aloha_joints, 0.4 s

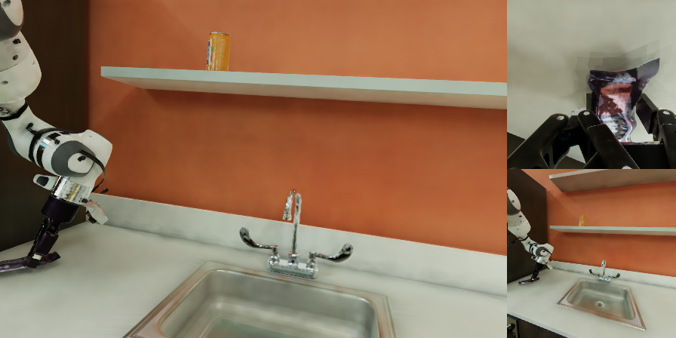R joints 42 45 -19 -94 43 117 -143, 519 351 21, -34 28 -90, -63 -78 0, 42. Camera -79 -378 402, 95 28 -15, 30 -95 7
[0.731, 0.789, -0.326, -1.645, 0.745, 2.046, -2.491, 0.50]

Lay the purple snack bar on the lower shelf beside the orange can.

[0.739, 0.524, -0.372, -1.814, 0.742, 2.042, -2.287, 0.01]
